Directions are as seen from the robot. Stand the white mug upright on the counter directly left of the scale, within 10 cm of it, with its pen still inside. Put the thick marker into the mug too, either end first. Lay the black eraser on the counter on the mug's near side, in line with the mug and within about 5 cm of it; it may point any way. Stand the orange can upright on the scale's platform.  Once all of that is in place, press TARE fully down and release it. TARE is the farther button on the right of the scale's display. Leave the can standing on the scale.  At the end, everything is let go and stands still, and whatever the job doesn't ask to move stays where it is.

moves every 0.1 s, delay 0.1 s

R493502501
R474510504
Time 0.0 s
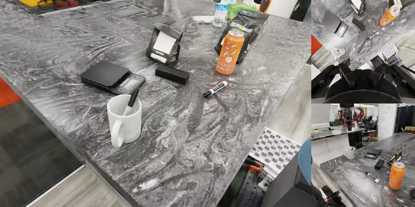C541 R546524364499600502598501520085

R445523506499499500500
R412540502499498500500
R381560491499497499500
R399553488
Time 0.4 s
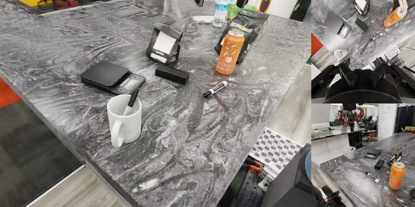C541 R535529365498600501598501521085

R385568470499497499500
R416553473
R405566456
R403576441499498499500
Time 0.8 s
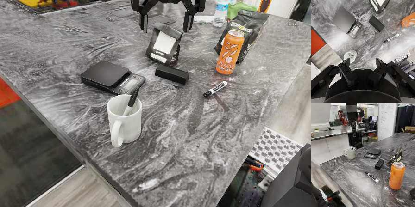C541 R512541362499600501597501523085

R423563449
R428565443
R446553451500498499500
R463539464
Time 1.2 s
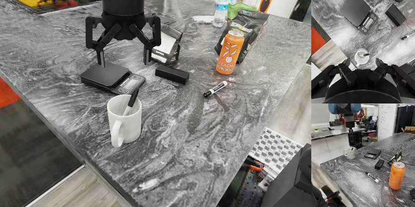C541 R489558350499600500597501524085

R478526476
R489515487
R495508493
R498504497
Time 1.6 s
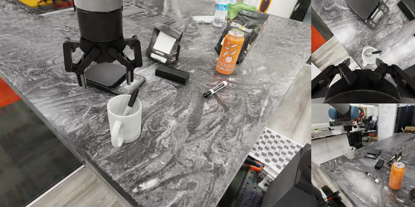C541 R482565343500600500597500525085

R499503498
hold
hold
hold
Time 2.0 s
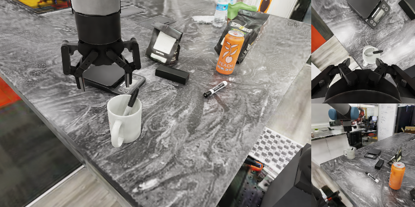C541 R481566342500600500597500526085

hold
hold
hold
R500505501500501500460
R500511501500501500460
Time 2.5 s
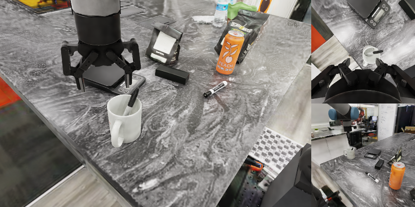C541 R481566342500600500597500526085

R500512501500501500460
R501516500
R501518500500502500460
R501518500500502500473
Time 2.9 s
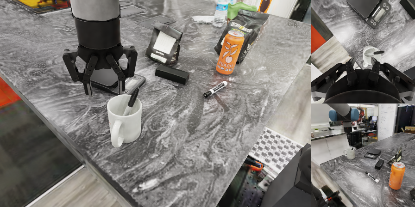C541 R481568342500600500597500525055

R501518500500502500483
R501518500500502500483
R501517500
R501516500
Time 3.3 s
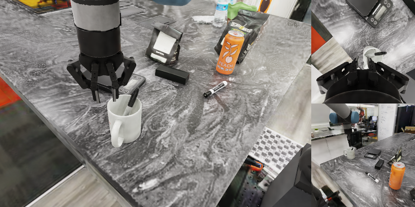C541 R481572342500600501597500524028

R501514500
R501513500499501499500
R502512500
R502511500
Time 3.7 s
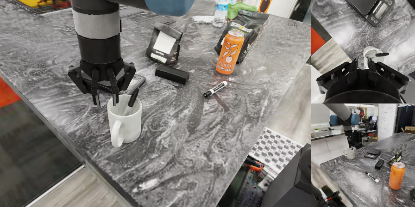C541 R481576342500600500597500523028

R502511500
R501510500500501500500
R501509500
R501508499
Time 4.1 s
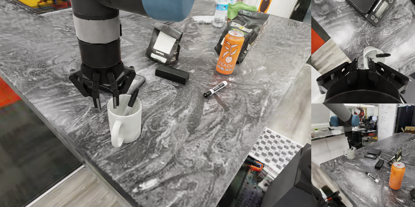C541 R481578343500600500597500522028

R501507499
R502507499
R502506499
R502506499500501499500
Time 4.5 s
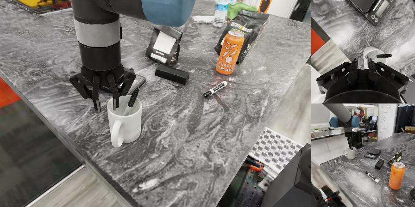C541 R481579343500600500598500522028

R502506499
R501506499
R501506499
R501506499
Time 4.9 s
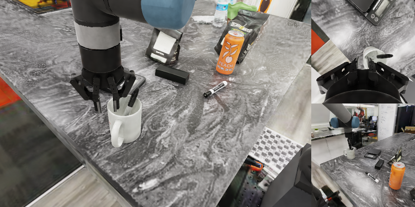C541 R481580343500600501598500521028

R501506499
R501506499
R501506499
R502505499
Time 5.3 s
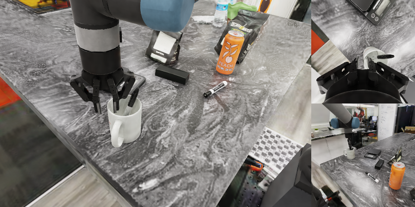C541 R481581343500600501598500521028

R502504499
R502504499
R502503499
R502503499
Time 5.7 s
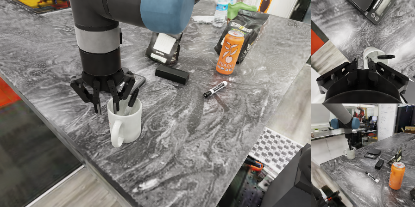C541 R481582343500600501598500521028

R501502500
hold
hold
hold
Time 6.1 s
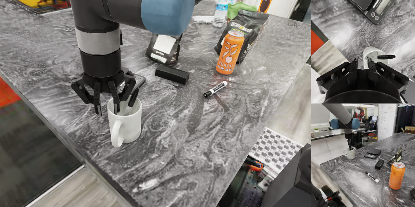C541 R481582342500600500598499521028

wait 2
R500499500500501500472
R500499500500501500472
R500499500500501500472
hold
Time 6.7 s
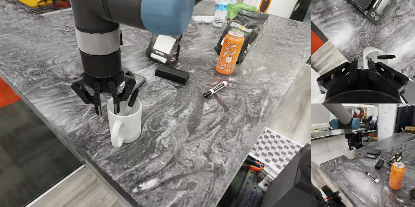C541 R481583342501600500598499521020

R500499500500500501488
R500499500500500501494
R500499500500500501494
R500499500500500500494
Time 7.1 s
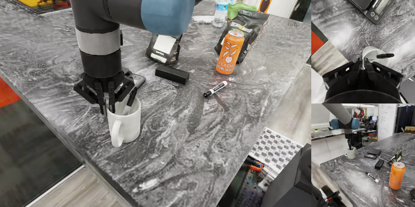C541 R481583342500600500598499520006

hold
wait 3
R499494500
R499489500
R499485500
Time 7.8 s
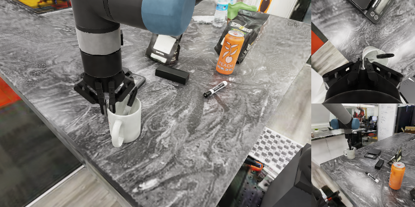C541 R481582342501600500598499520006

R499481500
R499485500
R499489500
R499493500
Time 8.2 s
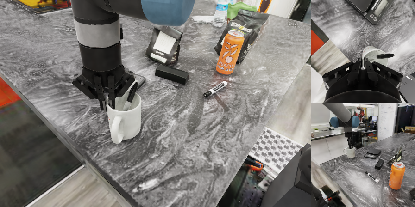C541 R481579342501600500598499520006

R499496500
R499497500
hold
hold
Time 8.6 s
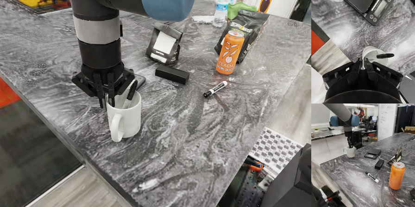C541 R481578342501600500598499520006

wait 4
R494500504
R478499514500502500494
R455498529500505500494
R432499544499508500494
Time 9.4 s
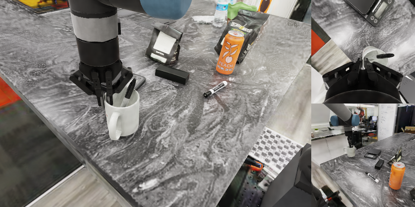C541 R479577343500600501598500520006

R414502558499510500494
R404505566499512500494
R405510567499512500494
R416512561499511500494
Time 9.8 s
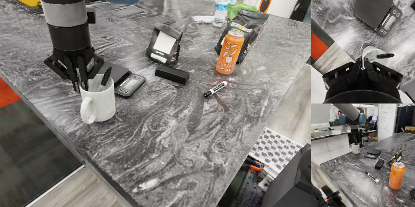C541 R460576356500600500599500513006

R436513548500509499494
R458511533500506499494
R476509520500504499494
R489507511
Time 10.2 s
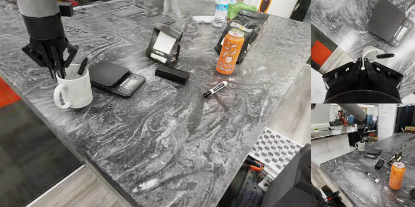C541 R443577368500600501600500505006

R496506505
R499506503
R500505502
R501505501
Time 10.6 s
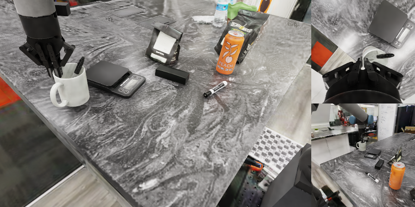C541 R441578370500600501600500504006

R501504501
R501502500
hold
hold
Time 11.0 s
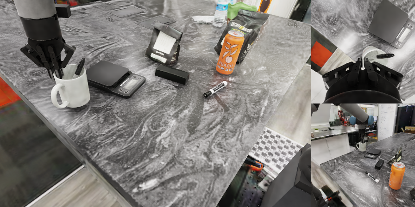C541 R441579371500600500600500503006

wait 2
R500501500
R500502500
R500502500
R500503500
R501504500
R501505501
R501505501
R501505501
R500505501
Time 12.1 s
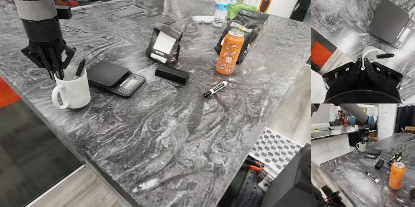C541 R442580371500600500600500503006

R500505501
R500505501
R500505501
R500504500
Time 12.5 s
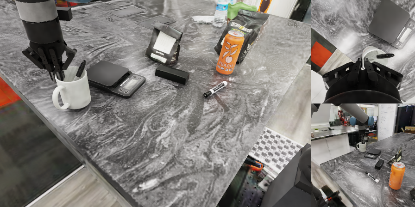C541 R442581371500600500600500503006

R500503500
hold
hold
hold
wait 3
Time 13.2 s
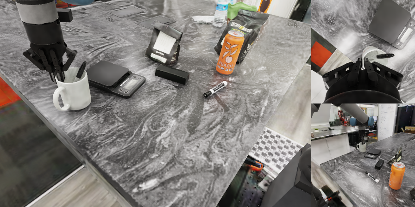C541 R442582371500600500600500503006

hold
R500499500500500500524
R500499500500500500524
R500499500500500500524
R500499500500500500524
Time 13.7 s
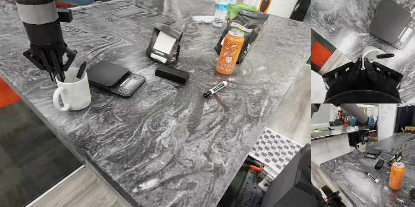C541 R442582371500600500600500503012

R500493500500500500511
R500487500
R500485500
R500480500
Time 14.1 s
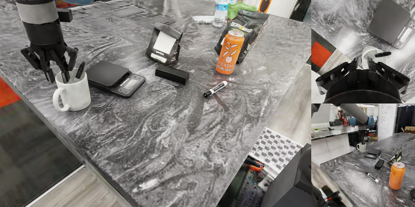C541 R442582371501600500600499503030

R499477501
R499478501
R499476501
R500475502
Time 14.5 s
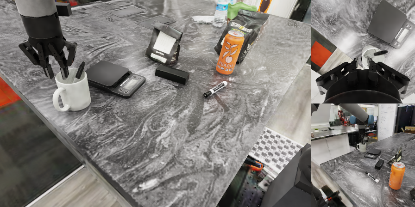C541 R442578371501600500600499503030

R500477502
R502476505
R503476507
R503479508
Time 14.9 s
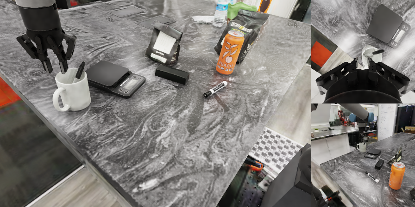C541 R442573371501600500600499503030

R505479510
R506479512
R505482512
R506481513
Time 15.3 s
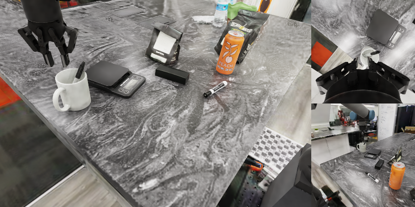C541 R444570373501600500600499503030

R507481514
R506482513
R507481513
R507481514
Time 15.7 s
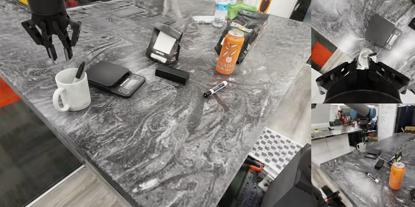C541 R445566376501600500600499503030

R506483512
R507482513
R507481514
R506482513
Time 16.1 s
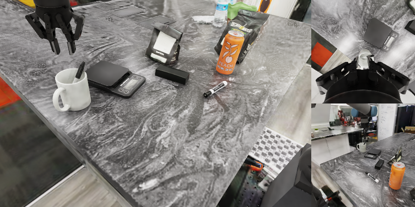C541 R447563379501600500600499503030

R505485510
R503489507
R501492504
R500493502
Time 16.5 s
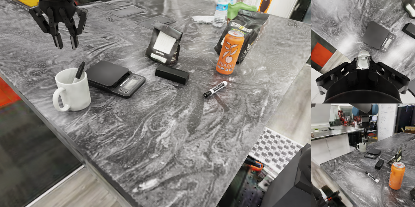C541 R449561381501600500600499503030

R500494501
R500495501
R500496500
R500498500
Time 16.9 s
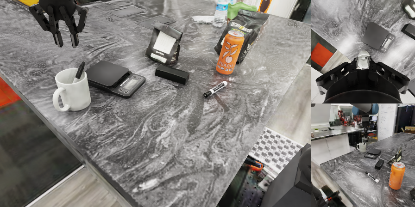C541 R449560382501600500600499503030

hold
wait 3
R502503501
R509509506502502499500
R520517514505504499500
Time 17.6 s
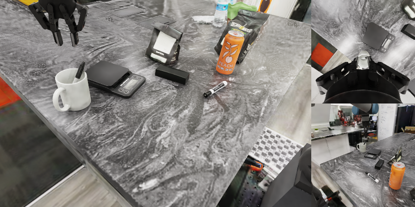C541 R449559382500600501600500503030

R535527522508507498500
R552536530512510497500
R569544535515513495500
R586549537518516494500
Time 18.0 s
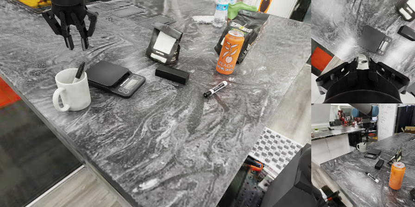C541 R456565387502600506600498498030

R602552536521518494500
R616552532523520494500
R594540523518516495500
R602537517519517495500
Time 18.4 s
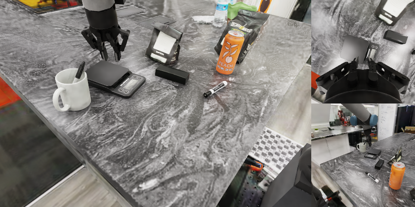C541 R478577395509597522599495484030

R610533510519518495500
R623531503521519494500
R600524500517516495500
R605520494518516495500
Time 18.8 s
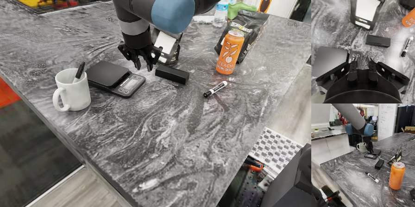C541 R500584398516593533596494471030

R607515487518516495500
R612512482519517495500
R611508477518517495500
R602504475517515496500
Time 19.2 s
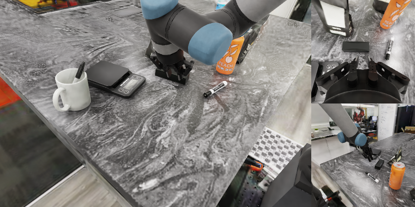C541 R529589396526585545590496456030

R586501476514513497500
R564500481510509498500
R542500486507506498500
R525500491504503499500
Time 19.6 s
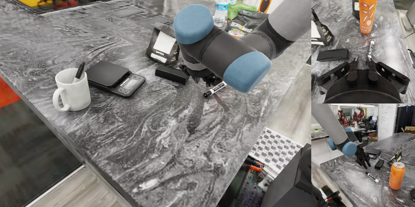C541 R550589390534578552584499446030

R513500495
R507501497
R504501498
R502501499
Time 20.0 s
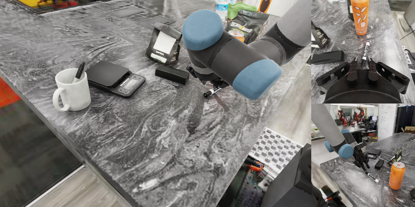C541 R554589388535577554583500444030

R502501499
hold
hold
hold
